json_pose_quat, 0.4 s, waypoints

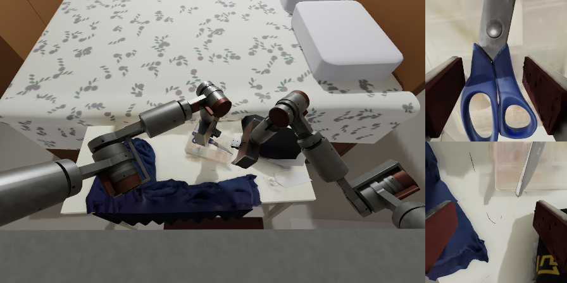R 421 -92 119, 9 29 -95, 96 -29 1, 61. L 527 21 63, 0 0 -100, -92 40 0, 43. Base. Head 0 60. Camera 66 0 827, 51 0 -86, 0 -100 0
{"right": {"position": [0.421, -0.092, 0.119], "rotation": [0.088, -0.795, -0.587, -0.124], "gripper": 0.061}, "left": {"position": [0.527, 0.021, 0.063], "rotation": [0.003, 0.549, -0.836, 0.001], "gripper": 0.043}, "base": [0.000, 0.000, 0.000], "head": [0.000, 1.050]}

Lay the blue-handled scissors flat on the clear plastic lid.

{"right": {"gripper": 0.060}, "left": {"position": [0.529, 0.024, 0.058], "rotation": [0.002, 0.551, -0.834, -0.001], "gripper": 0.000}, "base": [0.000, 0.000, -0.001], "head": [0.000, 1.047]}
